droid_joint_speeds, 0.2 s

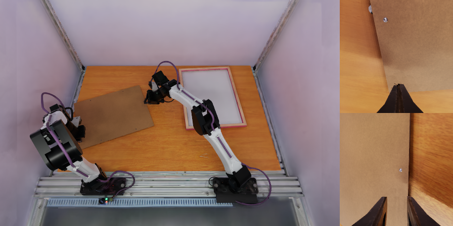R joints 36 154 137 -43 -28 29, 455 127 38, 8 64 -76, 27 -75 -60, 19. L joints 35 92 53 -50 0 21, 217 454 45, 1 1 -100, 24 -97 0, 0. Camera -163 4 967, 51 -1 -86, 0 -100 1

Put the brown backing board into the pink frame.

[0.00, -0.03, -0.05, 0.03, -0.01, 0.00, 0.78, 0.00, 0.01, 0.01, 0.00, 0.00, 0.00, 1.00]
